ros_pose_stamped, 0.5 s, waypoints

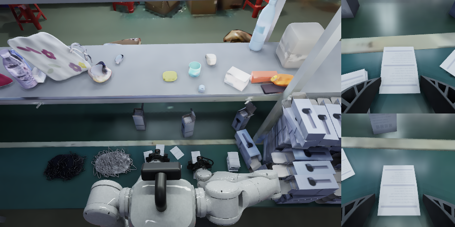R 347 -190 14, 74 4 -67, 5 -100 0, 67. L 402 55 13, 72 -5 -69, -7 -100 0, 68. Camera -154 -40 1290, 57 1 -82, 0 -100 -2
right_pose: {position: {x: 0.3467, y: -0.1901, z: 0.0137}, orientation: {x: -0.915, y: -0.023, z: -0.403, w: 0.012}}
right_gripper: {position: 0.0674}
left_pose: {position: {x: 0.4015, y: 0.0547, z: 0.0127}, orientation: {x: 0.919, y: -0.031, z: 0.393, w: 0.016}}
left_gripper: {position: 0.0676}

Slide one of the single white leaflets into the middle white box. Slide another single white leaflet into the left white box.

right_pose: {position: {x: 0.3469, y: -0.1901, z: 0.0076}, orientation: {x: -0.915, y: -0.026, z: -0.402, w: 0.014}}
right_gripper: {position: 0.0277}
left_pose: {position: {x: 0.4029, y: 0.0558, z: 0.0077}, orientation: {x: 0.918, y: -0.029, z: 0.394, w: 0.011}}
left_gripper: {position: 0.0273}
